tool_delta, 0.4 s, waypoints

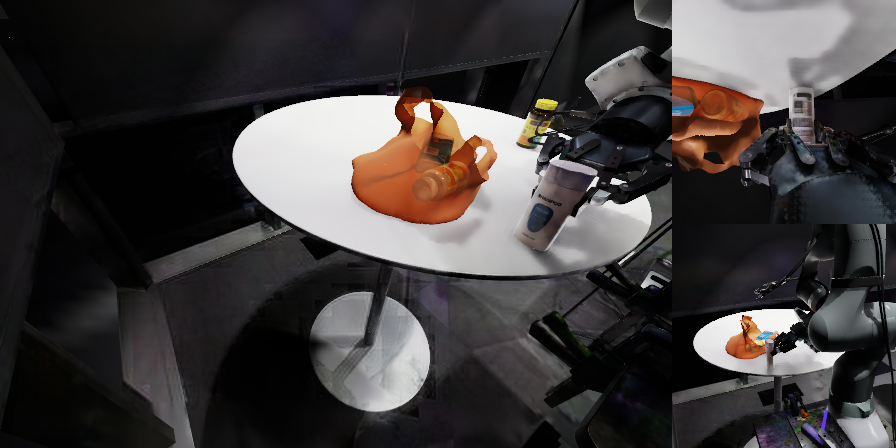R 297 181 295, -73 49 -47, 52 -5 -85, 43. Camera 253, 2 62 78, 100 -4 0

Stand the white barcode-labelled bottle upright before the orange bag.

R489494499504497495460
